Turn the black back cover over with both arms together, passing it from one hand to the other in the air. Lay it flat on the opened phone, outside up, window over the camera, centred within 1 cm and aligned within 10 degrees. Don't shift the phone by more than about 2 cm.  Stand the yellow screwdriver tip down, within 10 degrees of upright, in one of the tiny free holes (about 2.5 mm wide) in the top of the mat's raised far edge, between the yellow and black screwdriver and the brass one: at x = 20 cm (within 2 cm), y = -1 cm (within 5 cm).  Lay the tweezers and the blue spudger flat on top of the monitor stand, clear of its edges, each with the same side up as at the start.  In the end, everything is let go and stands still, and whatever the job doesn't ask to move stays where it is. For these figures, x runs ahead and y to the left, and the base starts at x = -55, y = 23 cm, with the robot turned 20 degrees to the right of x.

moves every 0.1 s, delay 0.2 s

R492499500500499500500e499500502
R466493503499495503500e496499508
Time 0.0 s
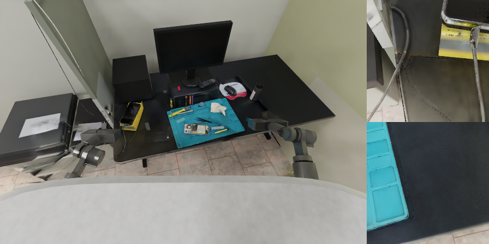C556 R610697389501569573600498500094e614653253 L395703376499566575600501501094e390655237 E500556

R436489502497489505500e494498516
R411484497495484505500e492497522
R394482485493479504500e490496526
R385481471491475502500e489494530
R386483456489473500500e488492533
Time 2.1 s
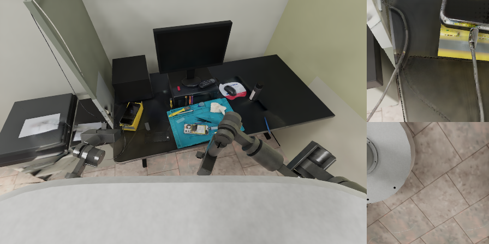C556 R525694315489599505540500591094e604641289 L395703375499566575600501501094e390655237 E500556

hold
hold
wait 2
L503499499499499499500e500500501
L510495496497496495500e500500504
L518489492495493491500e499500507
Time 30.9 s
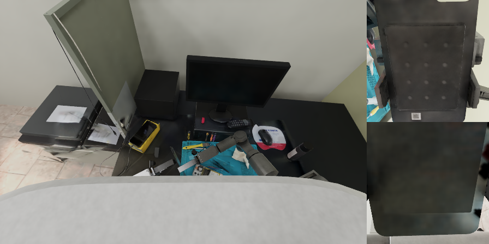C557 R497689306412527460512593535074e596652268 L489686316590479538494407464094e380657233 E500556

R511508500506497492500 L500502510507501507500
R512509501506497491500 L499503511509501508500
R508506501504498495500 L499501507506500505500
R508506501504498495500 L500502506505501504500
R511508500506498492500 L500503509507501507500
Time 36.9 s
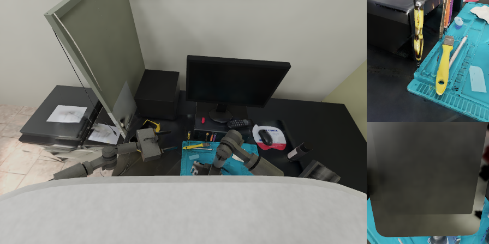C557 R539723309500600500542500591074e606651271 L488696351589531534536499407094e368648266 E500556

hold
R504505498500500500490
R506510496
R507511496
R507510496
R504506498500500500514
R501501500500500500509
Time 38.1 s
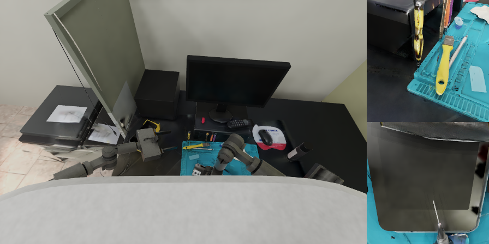C557 R541728307500600500542500591083e609652268 L488696351589531534536499407094e368648266 E500556

R500495500
R500489500
R500486500
R500488500
R500489500500500500460
R500487500500500500460
R500486500500500500460
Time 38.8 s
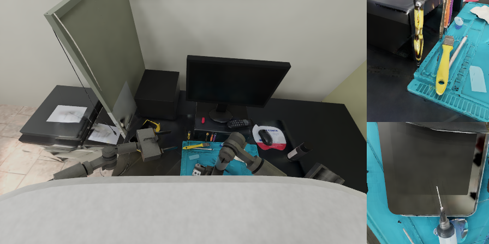C557 R542723306500600500542500591073e609652269 L488696351589531534536499407094e368648266 E500556

R500487500500500500475
R500494500500500500491
hold
hold
hold
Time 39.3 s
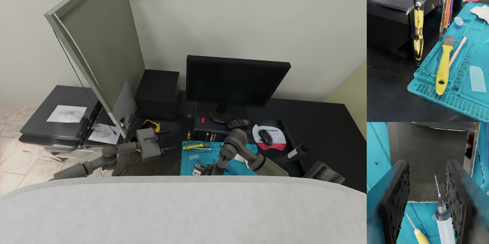C557 R542717306500600500541500591023e609651271 L488696351589531534536499407094e368648266 E500556

R503493524502507503500e507495510
R509476568506520510500e521484527
R512469576507522511500e524481529
R508483538504510505500e512490515
R502497507
hold
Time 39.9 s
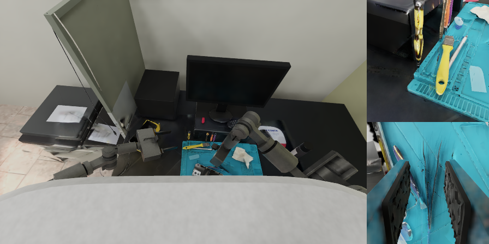C557 R545708329490599509562499579022e616646279 L488696351589531534536499407094e368648266 E500556

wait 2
R504519497e503504491
R512555488500501500500e511512474
R516561484e512512470
R510529490e506506485
R503506496
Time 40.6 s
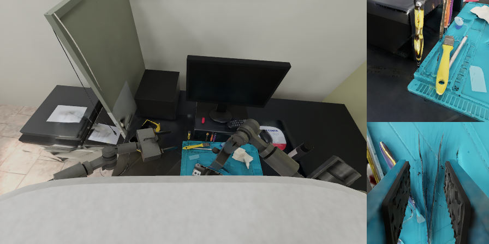C557 R548722326489599509562500578022e618648274 L488696351589531534536499407094e368648266 E500556

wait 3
R500500502
R501500504
R501500503
R501500503
R501500503
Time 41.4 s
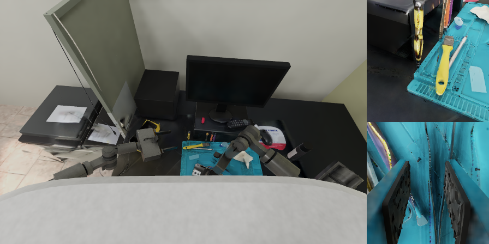C557 R550727325490599508563500578022e620649271 L488696351589531534536499407094e368648266 E500556

R500500503
R500501501
R500503500
R500503501
R500503500
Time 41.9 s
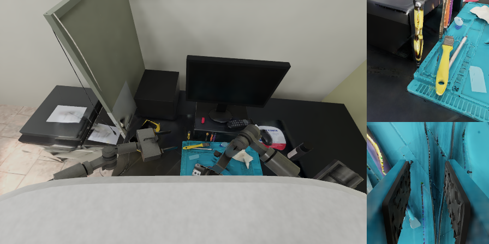C557 R550727326489599509563500578022e620649271 L488696351589531534536499407094e368648266 E500556

R500503500
R501504501
R500504500
R500503500
R501503500
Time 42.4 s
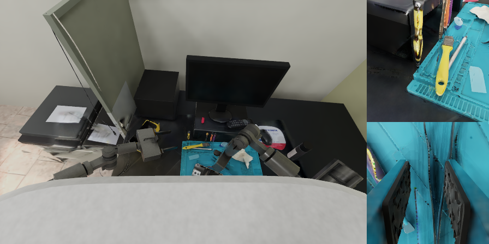C557 R550727328489599509563499578022e620649272 L488696351589531534536499407094e368648266 E500556

R501503500
R500503500
R500503499
R501503499
R501502499
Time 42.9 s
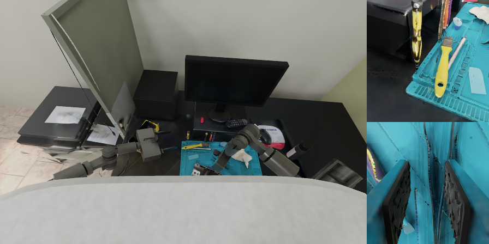C557 R549727328489599510562499578022e619649272 L488696351589531534536499407094e368648266 E500556

R501502499
R501502499 B500499505
R501502499 B500499505
R501502499 B500499505
R501502499 B500499506
R501502499 B500499506
R501496501 B500499506
R501491503 B500499506
R501493502 B500499506
R502497502500500500512 B500499505
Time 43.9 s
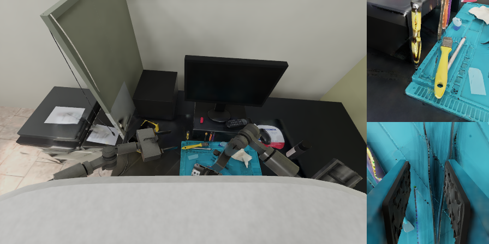C557 R550727328489599509562500578022e619649272 L488696351589531534536499407094e368648266 E500556

R503500501500500500512
R503500501
R503500502
R503500502
hold
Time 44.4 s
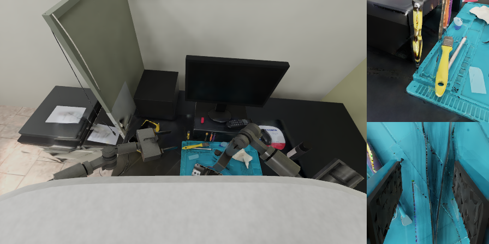C557 R551726328490599508562500578034e620648272 L488696351589531534536499407094e368648266 E500556

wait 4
R500502500
R500503500
R500503500
R500503500
R499503501
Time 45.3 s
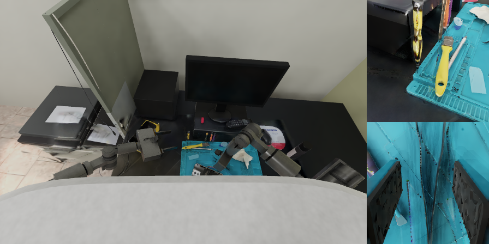C557 R552727328490599509562500578034e620648272 L488696351589531534536499407094e368648266 E500556

R499504501
R500504500
R500503500
hold
hold
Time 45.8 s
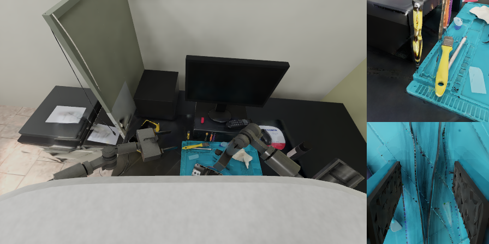C557 R552728329490599509563500578034e620648272 L488696351589531534536499407094e368648266 E500556

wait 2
R500500500500500500495
R500500500500500500495
R500495500500500500494
R500489500500500500494
R500486500500500500494
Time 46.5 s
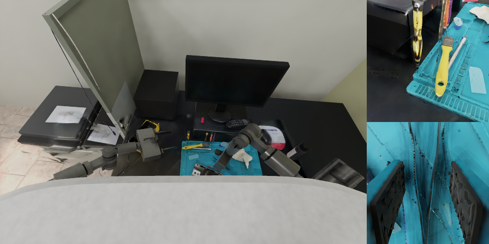C557 R552728329490599509562500578028e620648273 L488696351589531534536499407094e368648266 E500556

R499486499499500500494
R500488500500501500494
R500494501500501500494
R501499500500500500494
R500500500500500500494
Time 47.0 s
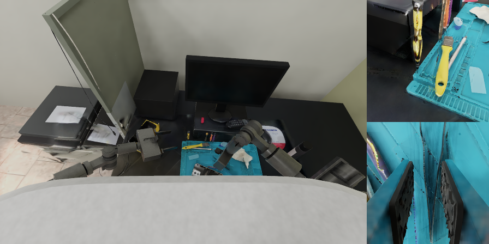C557 R551722328490599508562500578017e620648274 L488696351589531534536499407094e368648266 E500556

R500501500500500500495
R500500500500500500495
R501500500500500500495
hold
hold
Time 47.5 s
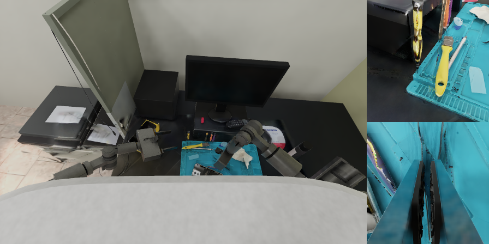C557 R552722329490599508562500578002e621647274 L488696351589531534536499407094e368648266 E500556

hold
R500500500500500500532
R500500500500500500532
R500500500500500500514
hold
hold
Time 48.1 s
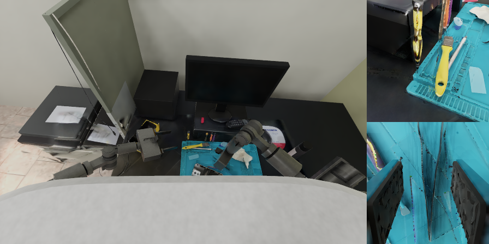C557 R552722329490599508562500578032e621647274 L488696351589531534536499407094e368648266 E500556

hold
R500503500
R500506499
R500506499
R500505499
R500504499
R500504500
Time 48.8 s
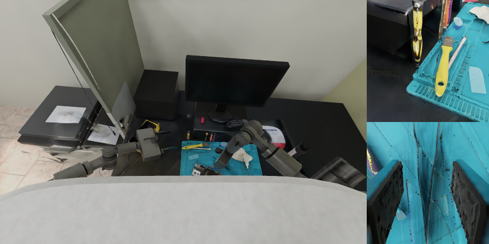C557 R552723329490599509563500578032e621647274 L488696351589531534536499407094e368648266 E500556

R501504500
R500503500
R500504499
R500504499
R500503499
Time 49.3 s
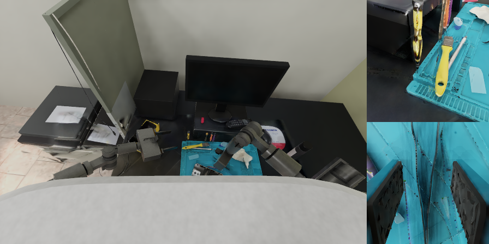C557 R552725329490599509563500578032e621648273 L488696351589531534536499407094e368648266 E500556

R500503500
R500503500
R500503500
R500504500
R500504499
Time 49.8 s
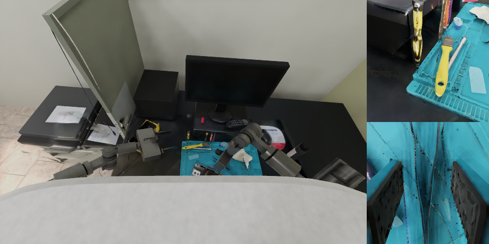C557 R552727329490599509563500578032e621648272 L488696351589531534536499407094e368648266 E500556

R500503499
hold
hold
hold
hold
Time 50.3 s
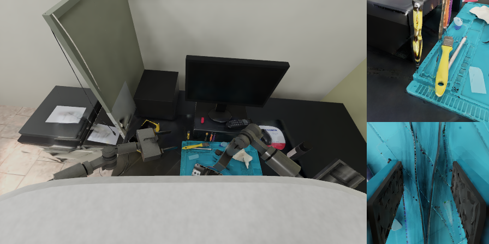C557 R552728329490599509563500578032e621648272 L488696351589531534536499407094e368648266 E500556

R500500500500500500495
R500500500500500500495
R500500500500500500494
R500500500500500500494
R500500500500500500494
R500500500500500500494
R500500500500500500494
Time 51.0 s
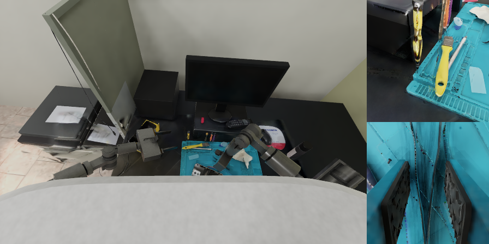C557 R552728329490599509563500578022e621648272 L488696351589531534536499407094e368648266 E500556

R500500500500500500494
R500500500500500500494
R500500500500500500495
R500500500500500500495
R500500500500500500507
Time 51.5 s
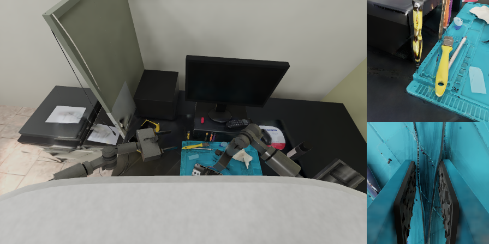C557 R552728329490599509563500578015e621648272 L488696351589531534536499407094e368648266 E500556

hold
hold
hold
R500494500
R500488500
R500487500
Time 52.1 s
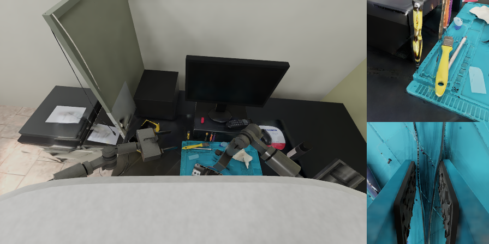C557 R552728329490599509563500578015e621648272 L488696351589531534536499407094e368648266 E500556

R500487500
R500488501
R500494501
hold
hold
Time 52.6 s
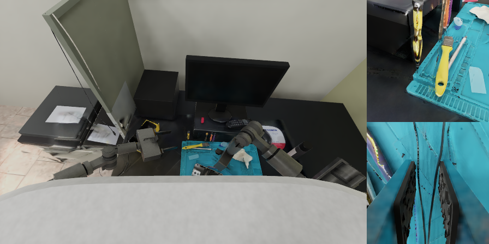C557 R552722328490599508562500578015e621648273 L488696351589531534536499407094e368648266 E500556

hold
R495491507500497500500e496498507
R481467524502490501500e485491524
R468441539504484503500e475482540
R462427542505480503500e470476547
R465430534505480502500e471474543
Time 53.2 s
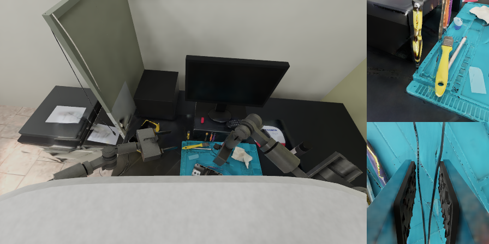C557 R547712335488599509554499584015e617645280 L488696351589531534536499407094e368648266 E500556

R477452520503487501500e480481528
R491481509501495501500e492492511
R498497501
hold
hold
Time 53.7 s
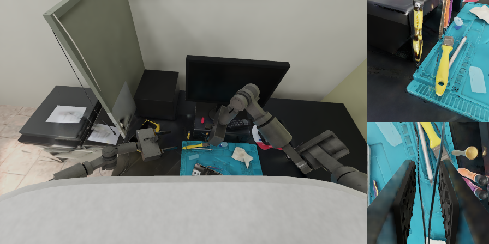C557 R535687348482598511533495594015e607636296 L488696351589531534536499407094e368648266 E500556

hold
R501500504e498499501
R503500515501497499500e496497504
R506501526502493498500e493494508
R509502532502491497500e490492510
R512501536502490496500e489490512
R512501534502490496500e489490512
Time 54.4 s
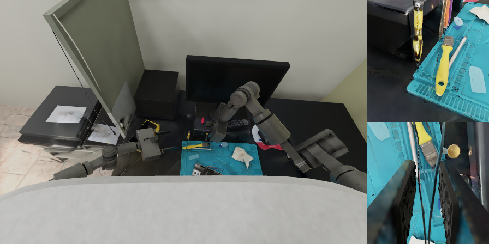C557 R538689355484598510525494597015e605635297 L488696351589531534536499407094e368648266 E500556

R511502529502490497500e490491510
R509502521501492498500e492493508
R505501512500496499500e495495505
R501500505e497497503
hold
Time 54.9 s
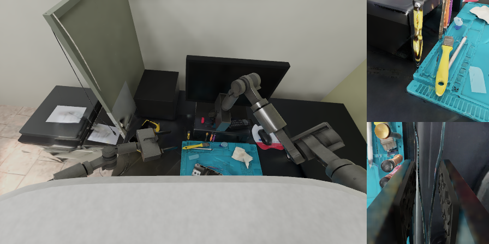C557 R544690369488599511507490599015e601630302 L488696351589531534536499407094e368648266 E500556

hold
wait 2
R501510504e498500500
R503527512e496501500
R504529512e495500500
R502514505e497500500
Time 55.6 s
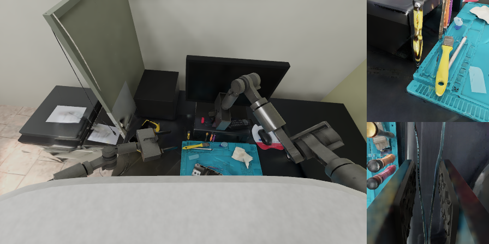C557 R544693372487599511507490599015e600630303 L488696351589531534536499407094e368648266 E500556

R500503501
hold
hold
hold
R500504500
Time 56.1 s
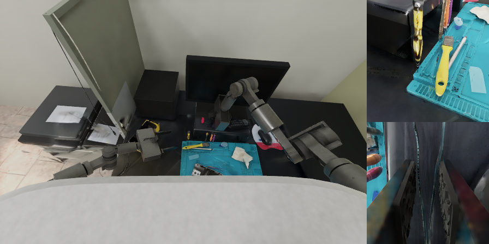C557 R545698375487599511507490599015e599630303 L488696351589531534536499407094e368648266 E500556

R501507501
R501507501
R500506501
R499503501500500500514
R500500500500499500513
hold
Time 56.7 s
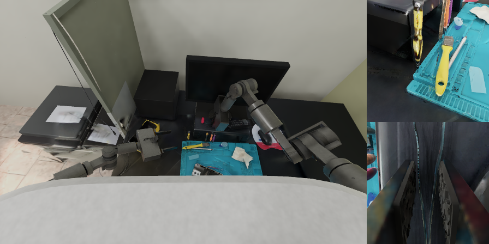C557 R545701376487599511507490599020e599630303 L488696351589531534536499407094e368648266 E500556

hold
hold
hold
R500494499
R499489497
R499487497
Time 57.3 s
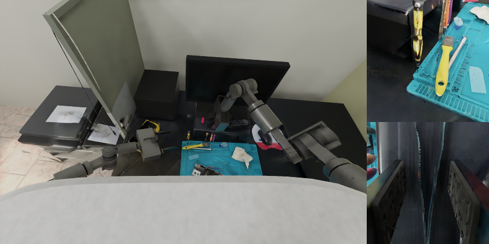C557 R545701375487599511506490599028e598630303 L488696351589531534536499407094e368648266 E500556

R500487497e496501499
R500492499e495502498
R500498500
hold
hold
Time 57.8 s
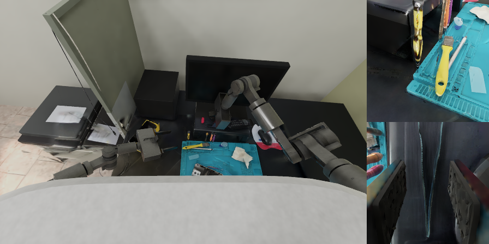C557 R545695375487599511506489599028e598630302 L488696351589531534536499407094e368648266 E500556

hold
R499499499500501501500e501502498
R498495497501503504500e506507493
R498489494503504509500e513514485
R502484492504506512500e520519477
R507479491505508514500e523521472
R513474491506510514500e526522468
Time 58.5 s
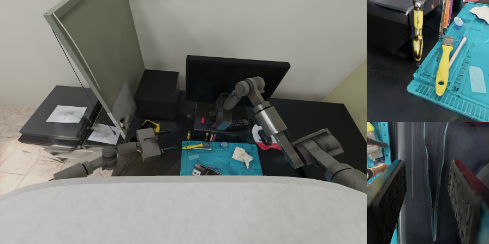C557 R544691373479597515511487599028e602634297 L488696351589531534536499407094e368648266 E500556

R521471490507510513500e527520465
R526469489508509512500e527519464
R529470488508510510500e526515465
R527474488507508507500e522511470
R522480490505506505500e516508477
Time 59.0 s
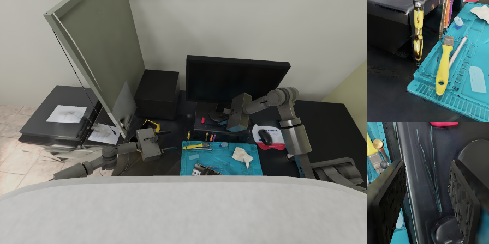C557 R552675367460586533531479593028e614644281 L488696351589531534536499407094e368648266 E500556

R514488493503504503500e510504486
R506496497e504502494
hold
hold
hold
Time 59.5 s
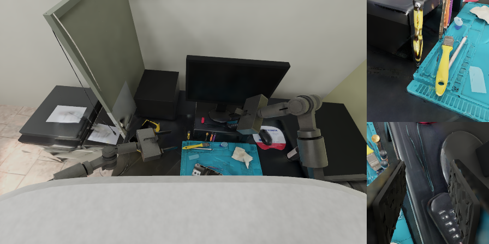C557 R560668364458581542540475588028e620647272 L488696351589531534536499407094e368648266 E500556

hold
R499501499e499502497
R496503496500502504500e496506489
R493506492499505508500e492511477
R492510487498508511500e487515466
R493513484498512514500e483518455
R499515481498515516500e480517444
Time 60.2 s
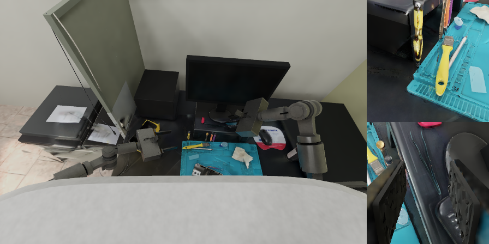C557 R558670362454577544547479586028e618650265 L488696351589531534536499407094e368648266 E500556

R507518478497518516500e478515436
R518522475496522516500e476510430
R531526470495525515500e475505424
R545532463494527513500e474497420
R558536456493529510500e473489419
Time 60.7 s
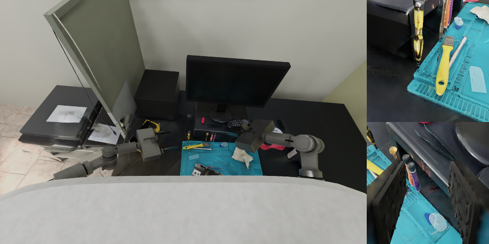C557 R563679351451565558576500565028e606657233 L488696351589531534536499407094e368648266 E500556

R570537446493531507500e474482420
R577536436493531504500e475474423
R581534425491530500500e476469428
R583528419491528497500e478465436
R580520416492525495500e480462443
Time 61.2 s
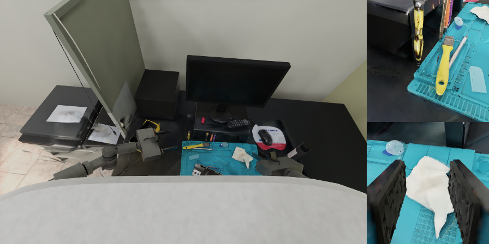C557 R598696323480567572598517512028e592648192 L488696351589531534536499407094e368648266 E500556

R573512417493522493500e482462451
R563505424493519492500e484465460
R550500435494515493500e487470470
R536497451496510495500e491478479
R521497471497505497500e495487489
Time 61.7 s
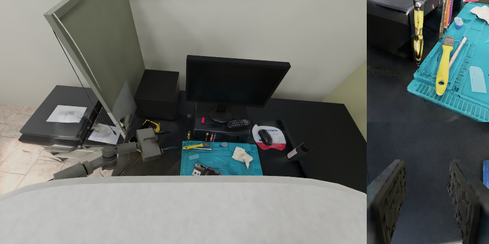C557 R637703280517576563595504469028e582630165 L488696351589531534536499407094e368648266 E500556

R507499490e498496496
hold
hold
hold
hold
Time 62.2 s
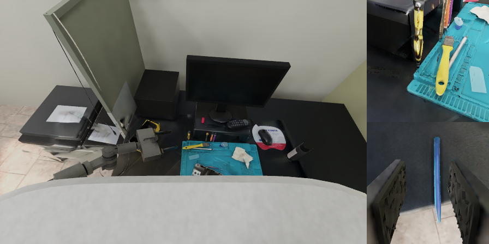C557 R645702270525577559593499462028e580625161 L488696351589531534536499407094e368648266 E500556

R501503500e500500500
R501507500e500501501
R500508500e500501500
R499504500e500500500
hold
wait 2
